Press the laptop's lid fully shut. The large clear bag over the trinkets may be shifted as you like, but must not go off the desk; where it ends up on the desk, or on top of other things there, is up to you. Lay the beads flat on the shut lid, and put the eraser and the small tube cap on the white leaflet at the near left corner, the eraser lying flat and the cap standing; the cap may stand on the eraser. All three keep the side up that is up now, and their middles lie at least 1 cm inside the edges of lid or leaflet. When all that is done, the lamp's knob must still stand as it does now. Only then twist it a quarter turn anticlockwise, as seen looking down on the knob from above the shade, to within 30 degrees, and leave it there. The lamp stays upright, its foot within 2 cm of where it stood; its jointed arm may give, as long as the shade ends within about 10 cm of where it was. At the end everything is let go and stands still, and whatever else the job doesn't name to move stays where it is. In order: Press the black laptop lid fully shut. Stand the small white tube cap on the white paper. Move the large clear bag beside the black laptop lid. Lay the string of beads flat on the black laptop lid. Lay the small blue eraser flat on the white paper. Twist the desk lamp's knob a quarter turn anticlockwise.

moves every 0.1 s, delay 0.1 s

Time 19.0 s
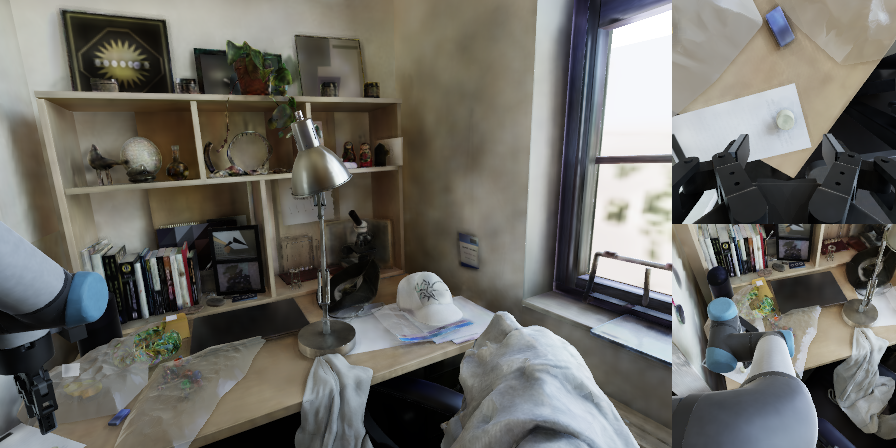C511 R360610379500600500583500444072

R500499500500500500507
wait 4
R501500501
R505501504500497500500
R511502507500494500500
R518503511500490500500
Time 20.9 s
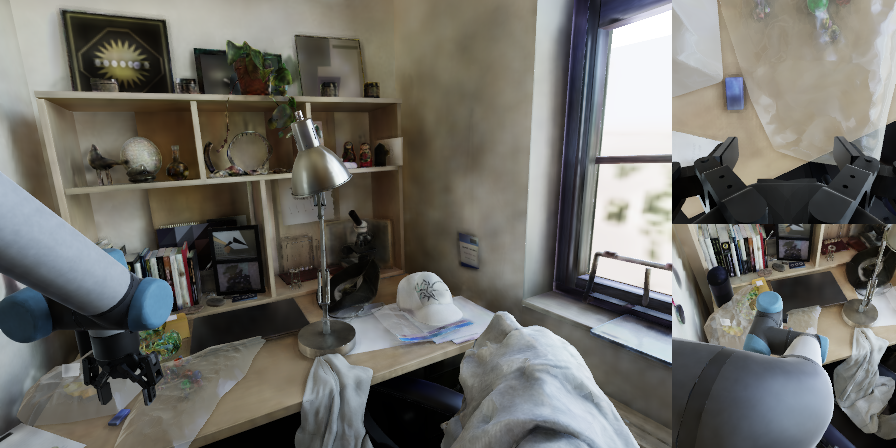C511 R391614393500600500600500495085

R536507507500484500500
R532506506500486500500
R527506504500489500500
R520504502500492500500
R513503501500495500500
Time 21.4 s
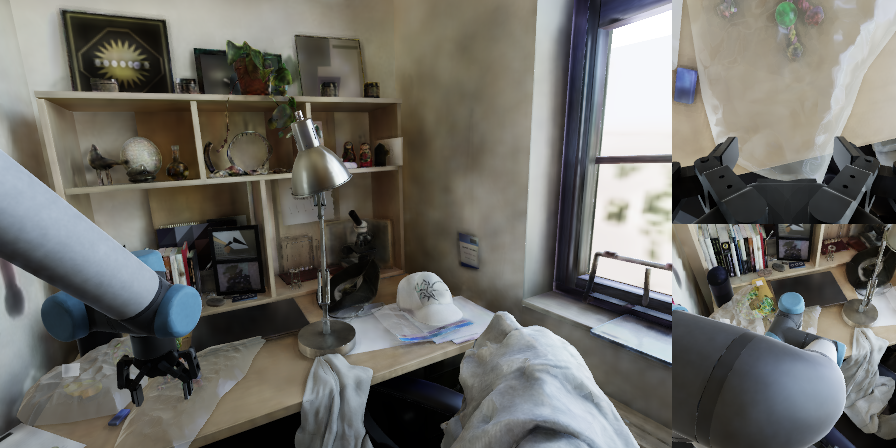C511 R406617396500600500599500517085

R505502500
R502502500
hold
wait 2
R500507501
R499513501
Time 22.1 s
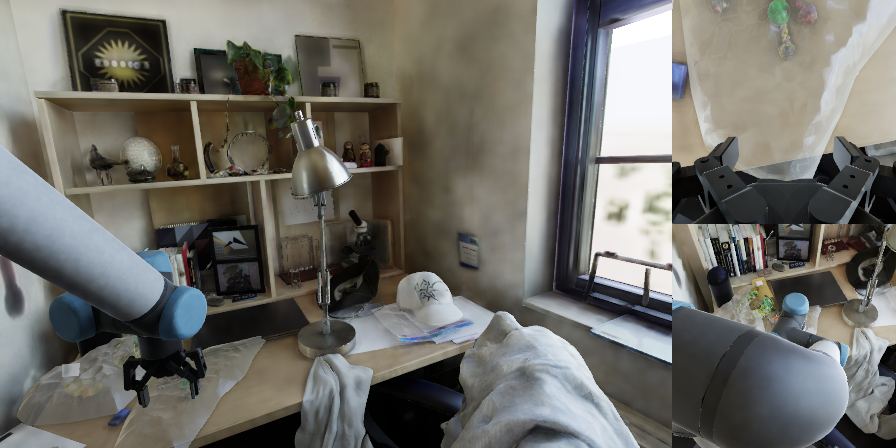C511 R408617396500600500598500520085

R498517501
R498514500
R499512500
R499509499
R499509499
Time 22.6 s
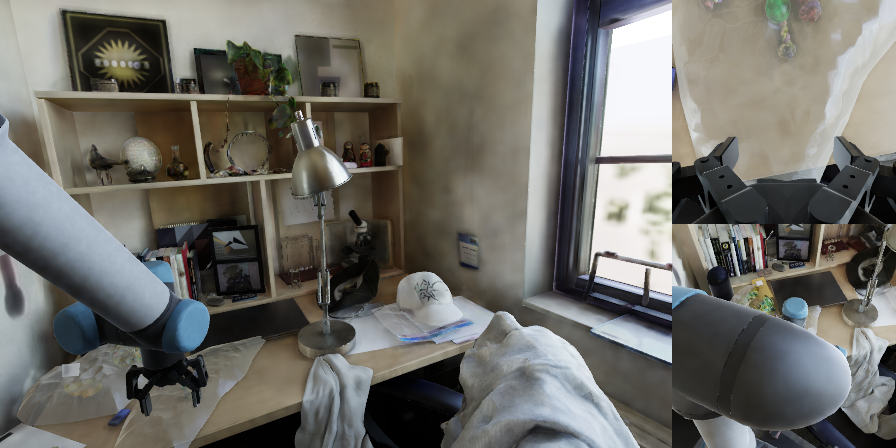C511 R408623397500600500598500520085

R499505499
R499503499
R499501499500500500460
R499501499500500500460
R499501499500500500460
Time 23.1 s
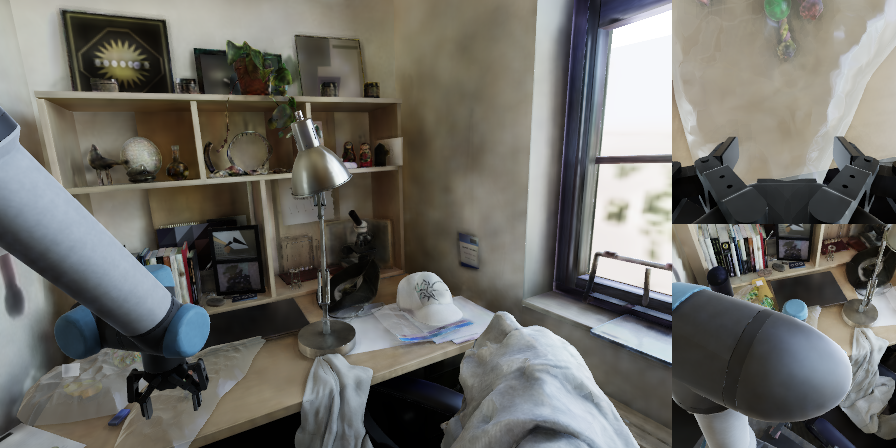C511 R408625397500600500598500520077

R499501499500500500460
R500501499500500500460
R500500500500500500460
R500500500499500500463
R500500499499500500463
